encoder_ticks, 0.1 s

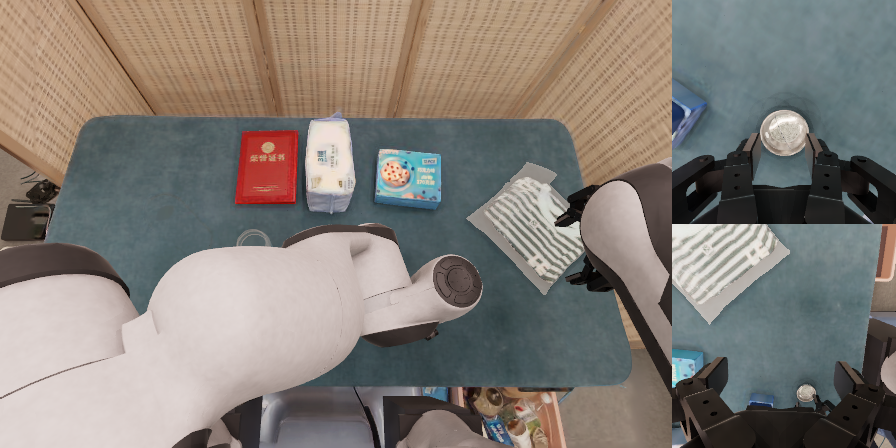R joints -9 -35 -14 -148 -7 113 29, 329 -396 312, -1 2 -100, -100 3 1, 85. L joints -28 19 -29 -136 20 150 -58, 265 -182 66, 1 1 -100, -87 -50 -2, 37. Camera 159 -19 856, 36 -1 -93, 1 -100 2
1950,1647,1886,361,1963,3334,2378,85,1729,2259,1722,505,2277,3760,1390,37

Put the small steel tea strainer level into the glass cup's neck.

1950,1647,1886,361,1963,3334,2378,85,1705,2264,1749,500,2248,3777,1255,29
